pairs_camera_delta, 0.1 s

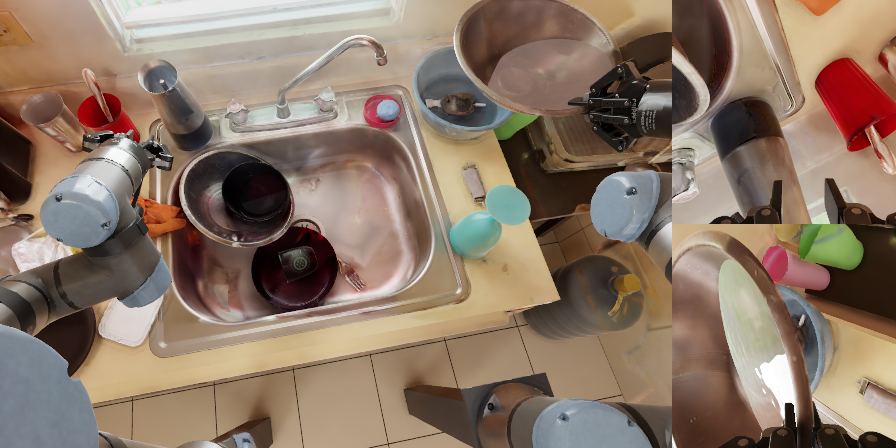R 393 -192 611, -32 -32 89, 32 85 42, 11. L -362 -157 701, -21 -48 85, -92 -21 -34, 32. Camera 895, 0 -37 -93

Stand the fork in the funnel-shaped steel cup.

R: position x=+0 y=+0 z=+0 grip=-11 | L: position x=+97 y=+59 z=-4 rotation rx=-13.4 ry=-8.0 rz=+20.1 grip=-1
